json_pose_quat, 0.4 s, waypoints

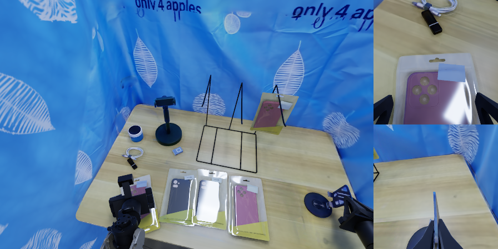R 361 -442 123, 93 -20 -32, -25 -96 -12, 5. L 406 250 43, 72 19 -66, 25 -97 0, 89. Base. Camera 159 60 708, 66 0 -75, 1 -100 0
{"right": {"position": [0.361, -0.442, 0.123], "rotation": [0.025, 0.801, -0.136, 0.582], "gripper": 0.005}, "left": {"position": [0.406, 0.250, 0.043], "rotation": [0.053, -0.905, -0.115, -0.407], "gripper": 0.089}, "base": [0.000, 0.000, 0.000]}

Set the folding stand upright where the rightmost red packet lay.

{"right": {"position": [0.361, -0.440, 0.121], "rotation": [0.025, 0.802, -0.136, 0.581], "gripper": 0.036}, "left": {"position": [0.405, 0.247, 0.041], "rotation": [0.048, -0.907, -0.120, -0.402], "gripper": 0.090}}
